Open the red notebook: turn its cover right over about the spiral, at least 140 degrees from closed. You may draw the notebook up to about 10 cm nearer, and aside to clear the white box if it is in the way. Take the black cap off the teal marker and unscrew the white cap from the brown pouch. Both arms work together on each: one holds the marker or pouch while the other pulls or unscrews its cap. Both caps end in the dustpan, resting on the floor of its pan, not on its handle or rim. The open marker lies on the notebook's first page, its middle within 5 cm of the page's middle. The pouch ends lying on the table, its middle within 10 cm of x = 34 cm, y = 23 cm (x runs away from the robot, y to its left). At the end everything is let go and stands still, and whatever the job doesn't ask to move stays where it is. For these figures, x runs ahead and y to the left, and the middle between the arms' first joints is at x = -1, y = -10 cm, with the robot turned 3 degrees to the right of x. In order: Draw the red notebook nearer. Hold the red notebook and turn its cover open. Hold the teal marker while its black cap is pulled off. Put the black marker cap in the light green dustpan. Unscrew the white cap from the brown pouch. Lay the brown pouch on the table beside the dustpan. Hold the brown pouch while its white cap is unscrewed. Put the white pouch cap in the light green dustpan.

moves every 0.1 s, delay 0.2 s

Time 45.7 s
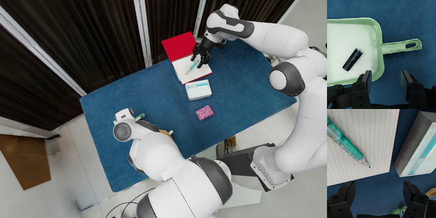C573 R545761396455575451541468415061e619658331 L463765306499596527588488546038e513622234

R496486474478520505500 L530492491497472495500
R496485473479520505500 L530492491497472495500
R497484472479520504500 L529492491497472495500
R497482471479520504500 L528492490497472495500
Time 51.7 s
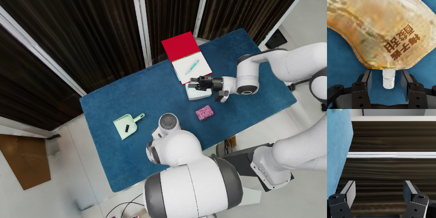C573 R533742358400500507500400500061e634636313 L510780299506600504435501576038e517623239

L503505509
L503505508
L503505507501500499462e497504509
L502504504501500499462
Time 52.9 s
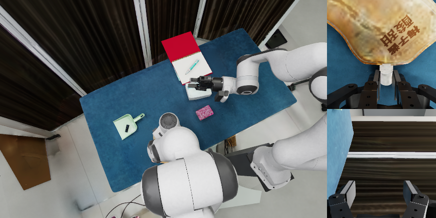C573 R533742358400500507500400499061e634636313 L511782301507600506435500576015e515625242

hold
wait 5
L499496499
L499492499
L499484499
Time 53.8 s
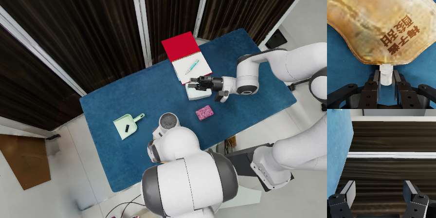C573 R533742358400500507500400499061e634636313 L511782301507600506435500576015e516624242

L500476499
L500465499
L500458500
L499456500500504502490
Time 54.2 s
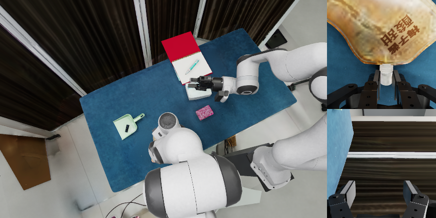C573 R533742358400500507500400499061e634636313 L511780301508599506435501576015e518623239

L498457501500507502490
L497464502500512502490
L498470504500516502490
L498478506500521501490
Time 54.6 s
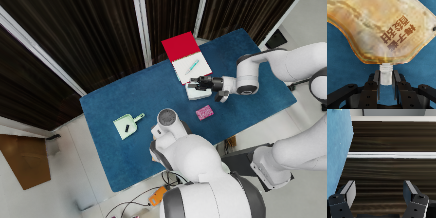C573 R533742358400500507500400499061e634636313 L511769302508599505438501578015e527620229

L498484508500524501490
L497488509499527501490
L496489509499528501490
L495490510499529501490
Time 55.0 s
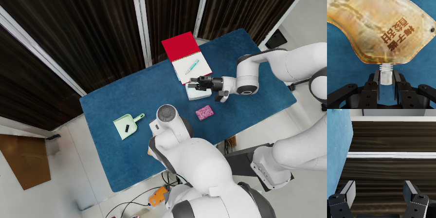C573 R533742358400500507500400499061e634636313 L510763304509599505455499589015e531620223

L495491511499529501490
L495491511498529501490
L496492512498529501490
L496493512498528500490
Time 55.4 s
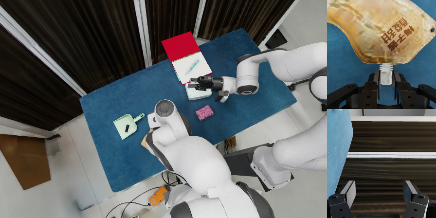C573 R533742358400500507500400499061e634636313 L509760307509600503481498598015e531620223

L496494513498528500490
L496495512498529500490
L496495512498529501490
L496495513498529501490
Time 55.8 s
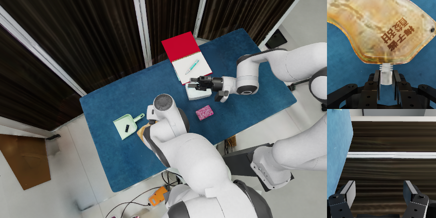C573 R533742358400500507500400499061e634636313 L508758310509600501509498600015e529620224

L495494513497529501490
L495494513497529501490
L494494513498529501490
L494494513498529501490
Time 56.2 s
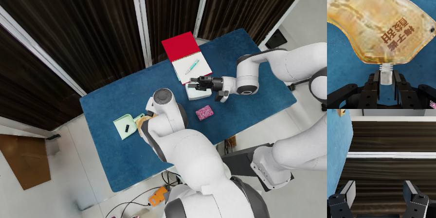C573 R533742358400500507500400499061e634636313 L507756313509600499537498593015e528620226

L494494513498528501490
L494494513498528501490
L493494513498529501490
L493494513498529501490
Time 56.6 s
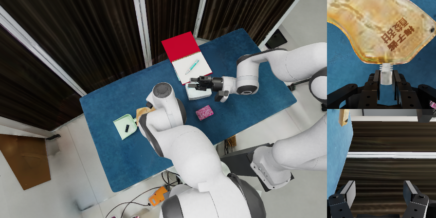C573 R533742358400500507500400499061e634636313 L506754316508600497562498579015e526620227

L493494513498529501490
L493494513498529502490
L493494513498529502490
L493493513497528502490
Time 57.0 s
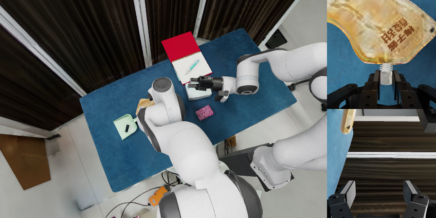C573 R533742358400500507500400499061e634636313 L504752319506600495582498558015e525620229

L493493514497528502490
L492493514498528502490
L492493514498529502490
L491494514498529502490
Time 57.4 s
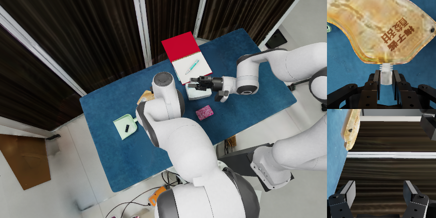C573 R533742358400500507500400499061e634636313 L503750322504600493594498533015e524621230

L491493513498529502490
L491493514498528502490
L492493514498528502490
L492493514498528502490
